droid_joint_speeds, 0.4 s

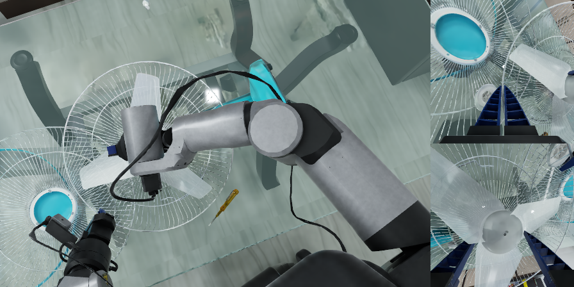R joints -90 -19 93 -56 103 -57 -3, 505 -3 139, 27 3 -96, 35 93 12, 102. L joints -6 22 -11 -98 -152 -52 -128, 436 184 68, 60 -27 -75, 28 -81 51, 6. Camera 187 -2 1084, 22 -15 -96, -57 -82 0

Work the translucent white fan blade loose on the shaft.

[-0.01, 0.01, 0.00, 0.02, 0.01, -0.01, 0.01, 0.48, 0.00, 0.00, 0.00, 0.00, 0.00, 0.00, 0.00, 1.00]
